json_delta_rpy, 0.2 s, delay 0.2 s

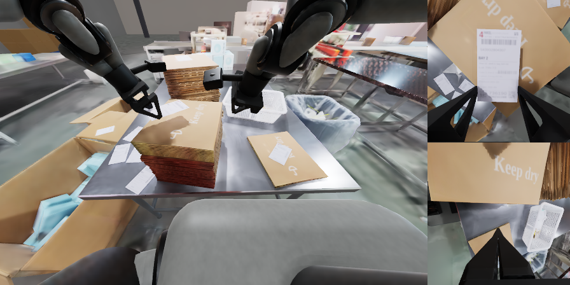R 385 -5 303, 36 21 -91, 93 -6 36, 0. L 400 253 294, 22 -28 -93, -76 -65 2, 75. Base. Camera 63 61 499, 69 0 -72, 0 -100 0

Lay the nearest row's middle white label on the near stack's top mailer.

{"left": {"position": {"x": 7.8, "y": -5.7, "z": -19.2}, "rotation": {"roll": 0.5, "pitch": -0.3, "yaw": -0.8}, "grip": 0.78}, "base": {"forward": 0.0, "left": 0.0, "turn_left": -0.1}}
